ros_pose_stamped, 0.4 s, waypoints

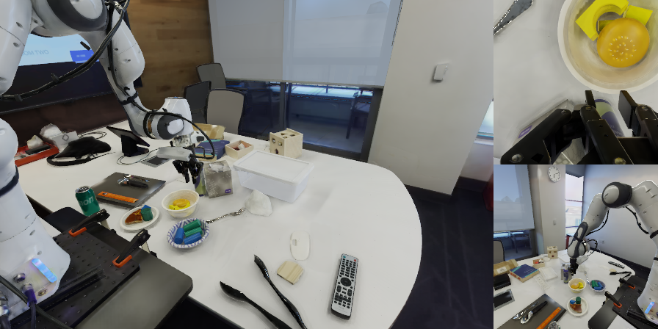R 558 50 123, 0 -1 -100, -19 98 -1, 31. Camera -60 -619 642, 75 47 -46, 51 -86 -4
pose: {position: {x: 0.5580, y: 0.0496, z: 0.1232}, orientation: {x: 0.093, y: -0.996, z: 0.005, w: 0.003}}
gripper: {position: 0.0307}

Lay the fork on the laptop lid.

pose: {position: {x: 0.5376, y: -0.0888, z: 0.1242}, orientation: {x: -0.236, y: -0.972, z: 0.002, w: -0.004}}
gripper: {position: 0.0305}
